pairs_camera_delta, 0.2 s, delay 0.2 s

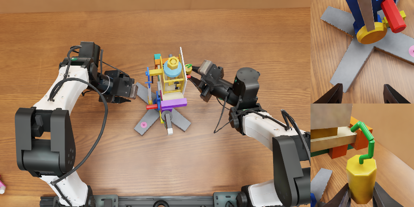R 107 -97 821, -80 -47 39, 53 -84 7, 24. L -89 -34 878, 63 22 74, -17 97 -15, 45. Camera 913, 0 -34 -94

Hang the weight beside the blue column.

R: position x=-10 y=+59 z=+40 rotation rx=-9.5 ry=-3.9 rz=-6.0 grip=-24 | L: position x=+0 y=+0 z=+0 rotation rx=+0.0 ry=+0.0 rz=+0.0 grip=-1
